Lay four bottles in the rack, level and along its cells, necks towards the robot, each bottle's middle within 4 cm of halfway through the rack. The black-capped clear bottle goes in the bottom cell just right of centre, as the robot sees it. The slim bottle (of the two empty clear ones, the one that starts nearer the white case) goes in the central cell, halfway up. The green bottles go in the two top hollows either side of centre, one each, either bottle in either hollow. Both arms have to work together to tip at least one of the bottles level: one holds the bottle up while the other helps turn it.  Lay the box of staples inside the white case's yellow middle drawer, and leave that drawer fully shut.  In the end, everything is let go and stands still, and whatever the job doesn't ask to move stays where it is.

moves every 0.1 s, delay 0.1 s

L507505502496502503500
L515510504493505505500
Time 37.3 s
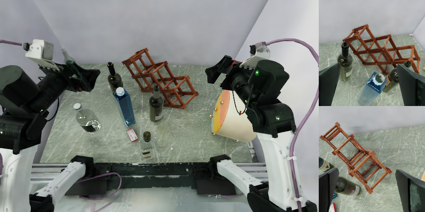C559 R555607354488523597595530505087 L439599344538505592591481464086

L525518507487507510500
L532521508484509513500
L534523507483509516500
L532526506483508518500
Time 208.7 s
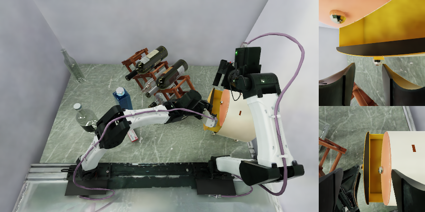C559 R573632361523565572595500469073 L563672356585543530480580443040

L479499483497498503500
L476500489496497503500
L471496496494495502500
L466493500493494501500
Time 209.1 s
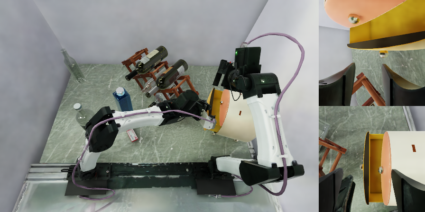C559 R573632361523565572595500469073 L558663351586540531482581444040

L469497504493494501500
L468498509492494501500
L466501515491493501500
L463504517490492501500
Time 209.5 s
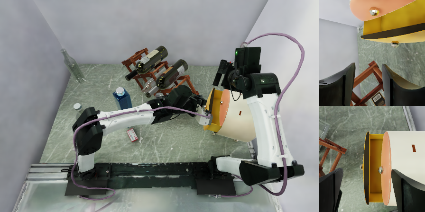C559 R573632361523565572595500469073 L550653352586537534488581443040

L472511511491495502500
L474509510491495501500
L474508511491496501500
L469507515490495501500
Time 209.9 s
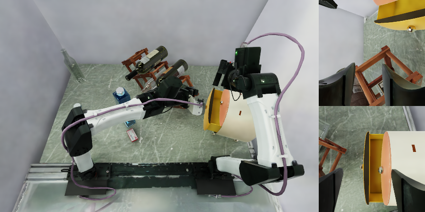C559 R573632361523565572595500469073 L540646358585534540496580441040

L476510510490496501500
L474508512490495500500
L475508511490496500500
L471506514489495499500
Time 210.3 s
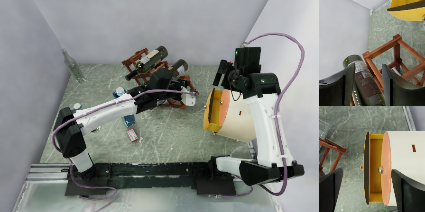C559 R573632361523565572595500469073 L532640363583532545503579439040

L478509510490497500500
R497506495498500500487 L476507513491496499500
R494513490496500500487 L476505513491496498500
R491519484494500499490 L472501516490495497500
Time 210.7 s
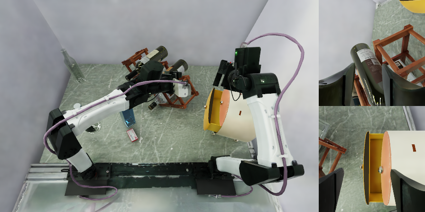C559 R573633361523566572595500469066 L523635368581531549509577437040

R492513486496500499500 L480504510491497498500
R492515481495501498487 L478501513492496497500
R493518478493503498487 L478498513492496497500
R491526473491503497490 L474493516492495495500
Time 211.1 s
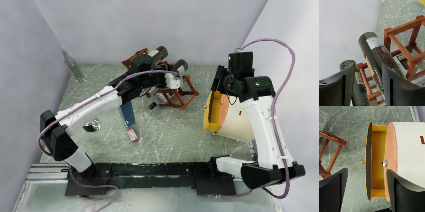C559 R569638358522569569596499471053 L514632373579530553516575435040

R494520478492503497500 L480495512493497496500
R496521477492503497500 L477492514493496495500
R496521476492504496500 L477493514493496495500
R493526472490503496500 L473492517492495494500
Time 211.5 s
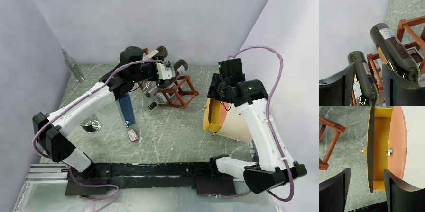C559 R566644352523574564595496471048 L505626378577527558523573435040

R495520477492503496500 L481497512493497496500
R497519477492504496500 L478496514493496495500
R498519477492504496500 L478496513492496495500
R495524473491503496500 L473494516492495494500
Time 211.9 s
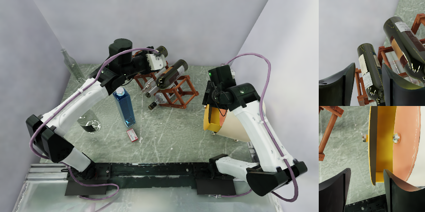C559 R562651347524578558595492471048 L496620383574524563531571436040

R499518477492503496500 L480497513493497495500
R503517484494503496500 L477496514493496494500
R507516491496504496500 L477496513493496494500
R507520494496503496500 L475495515492496493500
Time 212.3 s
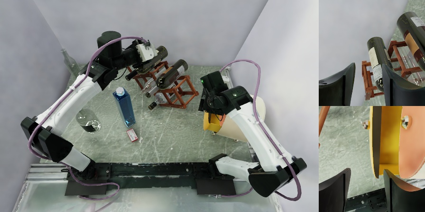C559 R560657342525581552595489471048 L487615388571521567539568438040

R506515497497502496500 L479498513493497494500
R505510502500501497500 L482500512493497495500
R506506505 L487505509493498496500
R507507505 L489505509493499496500
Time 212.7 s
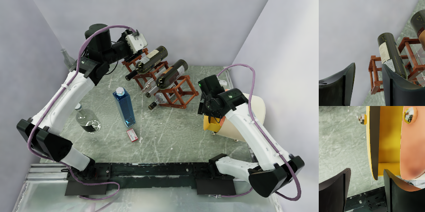C559 R560663341527583549595487471048 L478609391568517572547565440040

R506505504 L490507509493499496500
R507503504 L491508510493499497500
R507502503 L494510509493499497500
R507502502 L497511508493500497500
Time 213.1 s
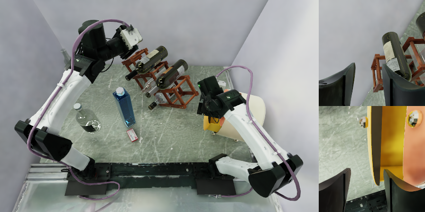C559 R560665343527582550595487470048 L474606392566515573550564441040

R506503501 L497514509493500497500
R506503501 L497514510493500498500
R506503501 L496513510493500498500
R506501501 L499514509494501498500
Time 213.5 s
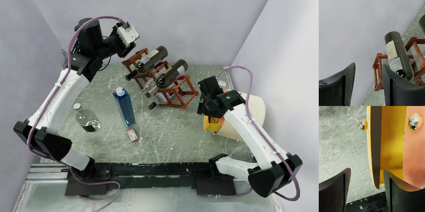C559 R561666344527582550594487470048 L472605393566514574552562442040

R505501500 L502517509493501499500
R504500499 L504521509493501499500
R504501498 L505521508493501499500
R504501498 L505521509493501499500
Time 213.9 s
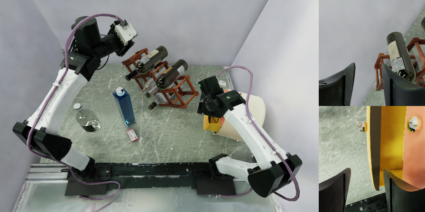C559 R561666344527582551594487470048 L471603393565514574553562442040

R504501498 L505521509493501499500
R504500498 L505520509493501500500
R504500498 L504518508494501500500
R503500498 L502513505496501501500
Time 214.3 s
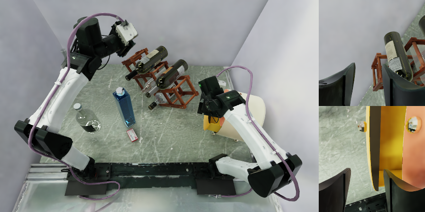C559 R561666344528582550595486470048 L472606395566516573553559439040

R502500498 L500504501
R502500498 L499498498
R502500498 L500497498
R502500498 L499497499
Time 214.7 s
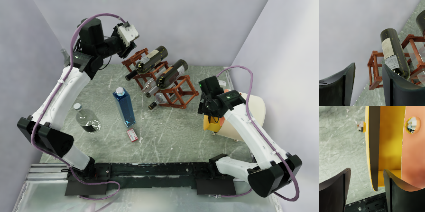C559 R562666344528582550595486470048 L472609396567519572552557437040

R501500499 L499497499
R501500499 L499496499
L499496499
L499496499
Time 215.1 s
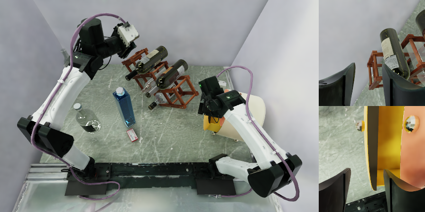C559 R562666344529582550594485470048 L472609396567519572552557437040

L499496499
L499497499
L500497499
L500497499
L500498499
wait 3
R502509506499501500500
R505518511
R507526516498501500500
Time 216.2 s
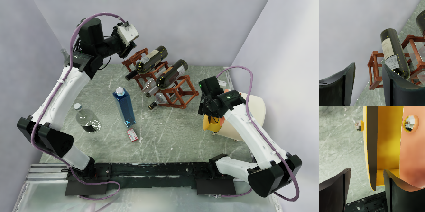C559 R563667344529582549594484470048 L472609395567518572552558437040

R506529521
R498522524502500502500
R490516524504499503500
R483506521505499503500
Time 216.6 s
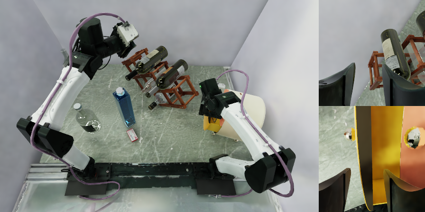C559 R566675347533583545593481468048 L472608395567518572552558437040

R479500518504499502500
R476499513
R474497512502501501500
R474493513503502501500
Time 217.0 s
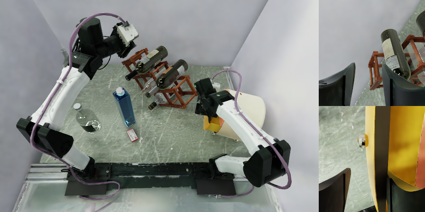C559 R562678349532583546593480469048 L472608395567518572552558438040

R475493513504502502500
R475492512504502502500
R475491511504502502500
R479485506504502503500
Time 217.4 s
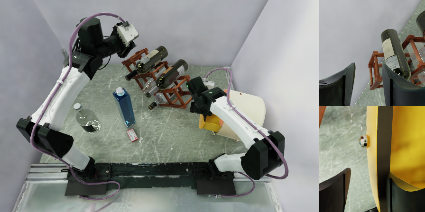C559 R556677352533582546593480469048 L472608395567518572552558438040

R483480501504501503500
R489473493504501504500
R492468487504501504500
R491464482503500504500
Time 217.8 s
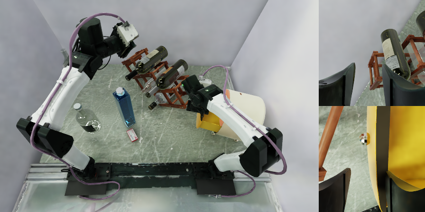C559 R552674351533582547593481469048 L472608395567518572552558437040

R490461479502499504500
R479466480502495503500
R470472480502491503500
R469480483502490502500
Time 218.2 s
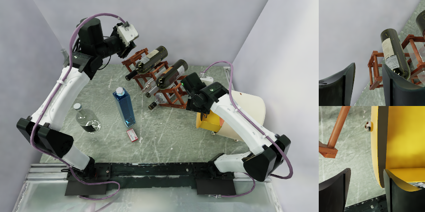C559 R547663347528581551595485472048 L472609395567518572552558437040

R465490488502489502504
R462498493503489503500
R456504496503487503500
R462505500503490504500
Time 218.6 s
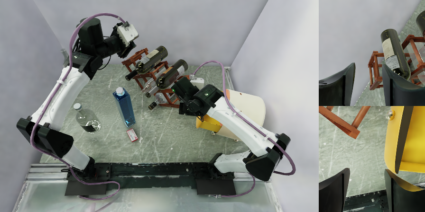C559 R537661342519581555598486486051 L472608395567518572552558437040

R460509501504490504508
R458513500504490505508
R451518498504487504506
R458517499503489504500
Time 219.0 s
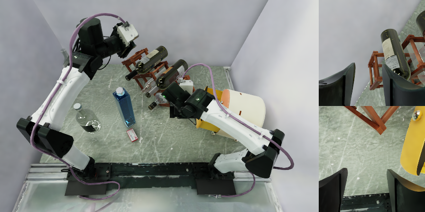C559 R526664340511580559599489497059 L472608395567518572552558437040

R458517499504490504506
R457516497504489505506
R452519494504487504505
R459516496503489504500
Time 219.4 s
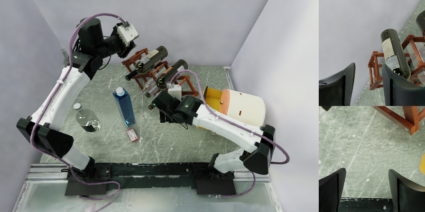C559 R515669338502579561599491508064 L472608395567518572552558437040

R459517495504489504505
R458516493504489504505
R452519489504487504500
R458516491504489504500
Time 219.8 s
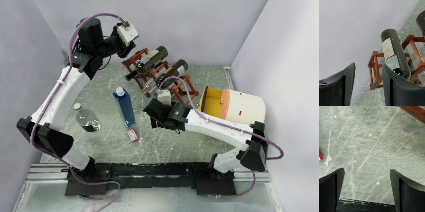C559 R505674335494578563598493519069 L472608395567518572552558437040

R460517490504489504500
R460516489504489504500
R454518486504488504500
R460517488504490503500
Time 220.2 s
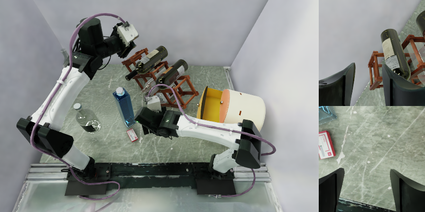C559 R494680331486576563595494529069 L472608395567518572552558437040

R461519488504491503500
R461519489504491504500
R458521487504490504500
R464519488503491504500
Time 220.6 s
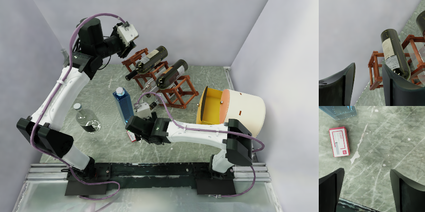C559 R484686327479575563592494538069 L472608395567518572552558437040

R469519492503493503500
R474517497502495504500
R476518499502496503500
R479517499502496503500
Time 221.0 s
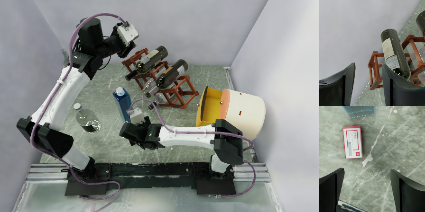C559 R477692324474574563590494544069 L472608395567518572552558437040

R481515497501496503500
R483512497501496503500
R484510497501496502500
R485510496501496502500
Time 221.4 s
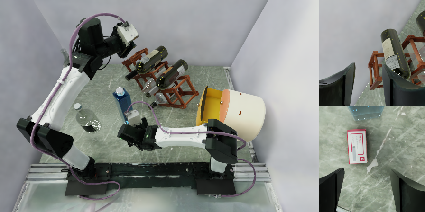C559 R474696325473573563589494545069 L472608395567518572552558437040

R486511495500496502500
R485510495500496502500
R488509496500497502500
R490507496500497501500
